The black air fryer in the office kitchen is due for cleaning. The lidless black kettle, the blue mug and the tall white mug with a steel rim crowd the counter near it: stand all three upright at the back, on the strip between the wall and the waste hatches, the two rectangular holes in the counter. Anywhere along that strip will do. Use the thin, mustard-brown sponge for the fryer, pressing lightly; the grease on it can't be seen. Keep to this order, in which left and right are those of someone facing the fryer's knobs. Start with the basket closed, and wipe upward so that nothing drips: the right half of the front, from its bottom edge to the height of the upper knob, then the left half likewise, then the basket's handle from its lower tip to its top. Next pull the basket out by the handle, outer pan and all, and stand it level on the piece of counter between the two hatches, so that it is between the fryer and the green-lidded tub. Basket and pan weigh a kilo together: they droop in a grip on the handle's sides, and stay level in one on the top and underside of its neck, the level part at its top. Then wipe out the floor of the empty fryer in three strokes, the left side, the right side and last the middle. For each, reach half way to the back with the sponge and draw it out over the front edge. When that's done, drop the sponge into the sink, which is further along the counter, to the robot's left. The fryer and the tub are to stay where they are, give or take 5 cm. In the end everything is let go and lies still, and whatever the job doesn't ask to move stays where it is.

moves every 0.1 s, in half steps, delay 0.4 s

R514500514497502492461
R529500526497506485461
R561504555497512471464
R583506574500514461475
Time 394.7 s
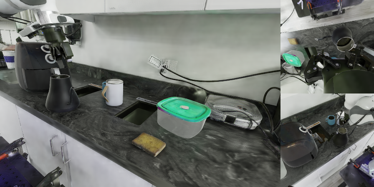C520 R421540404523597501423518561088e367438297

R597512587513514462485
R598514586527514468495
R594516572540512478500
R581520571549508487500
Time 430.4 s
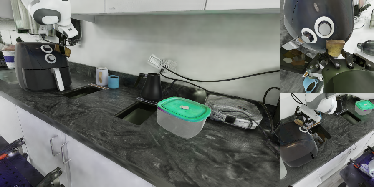C520 R373524490465574558475433570060e388441343

R492502503
R492502503
R492502503
R492502503
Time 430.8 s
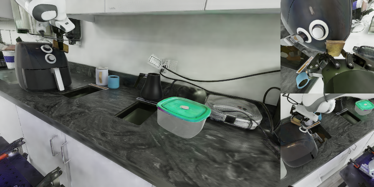C520 R370520492469575558466434567060e387441343

R492502503
R492502503
R501500497500504507490
R511500491499506513490
R529502468495514525490
R548502449492522534490
R552514419486528543490
R541532400477532552490
R535550383470534556490
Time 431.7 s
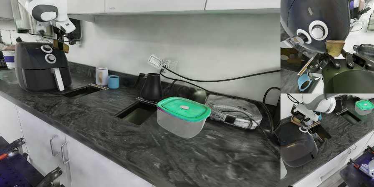C520 R371520490466573559475432569060e387440341

R530554379467536558490
R502558378465538555490
R480558381464540551490
R455564393467542541490
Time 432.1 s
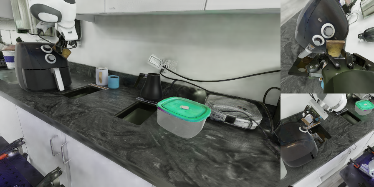C520 R381525473454568558515442580060e383437331

R449568402470542537490
R448584434482534527490
R453594459493524514490
R460600491500518507490
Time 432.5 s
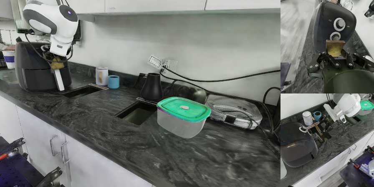C520 R380539448444562555557479580060e378436321

R465596505505512504490
R472574526511508505490
R476560533512504507490
R478534536508502504490
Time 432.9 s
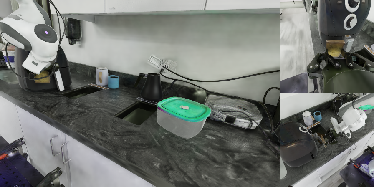C520 R369557434446559560575501566060e375436320

R480518531
R476502526498500497490
R477500523497500495490
R485502517
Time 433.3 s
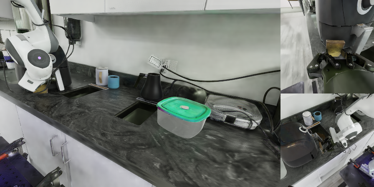C520 R362572438447553566578501563060e385438336

R492502513497502499490
R496502508
R496500508
R496498508
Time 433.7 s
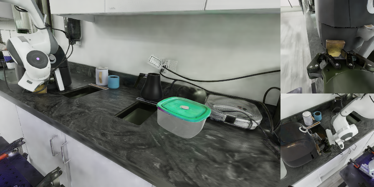C520 R358574443447555565578500563060e387440342

R496498508
R496498508
R496498508
R496498508
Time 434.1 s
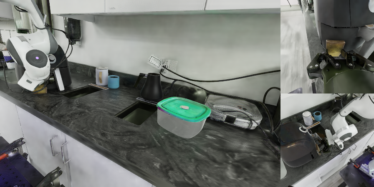C520 R358574443448556565578501562060e387440342

R496498508
R496492508
R496486508
R496474508505500504490
R496464505509498506490
R502464499515498512490
R508470497520500515490
R509472499518500512490
R507470500513500508490
R497462502503500501490
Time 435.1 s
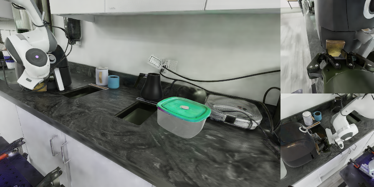C520 R357570443447552567578501562060e386439340

R492456503496500498490
R487458506489500491490
R485462510485498488490
R487462513481500486490
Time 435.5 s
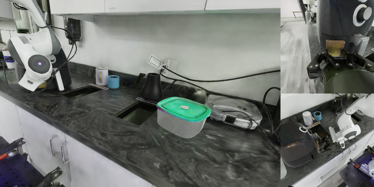C520 R359564443443541571578500562060e386438336

R492458513480500485490
R489452512479500483490
R487448513480498485490
R485444517485498488490
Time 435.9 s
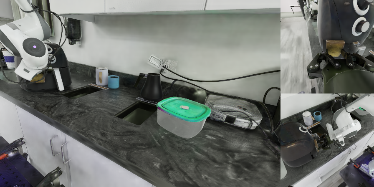C520 R357557444446550568578500562060e378436327

R483438521487498492490
R480438521486500490490
R479440519485500488490
R476442518482500488490
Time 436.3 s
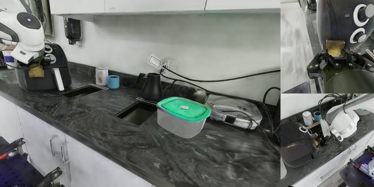C520 R356548446454566559578500562060e372436319

R473442521481500486490
R469442526478500486490
R466442528477500484490
R459440532481500486490
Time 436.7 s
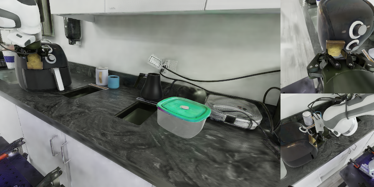C520 R354538448460576551578499562060e369436314

R457444533484500487490
R466462528490500492490
R471472524492500496490
R484490516
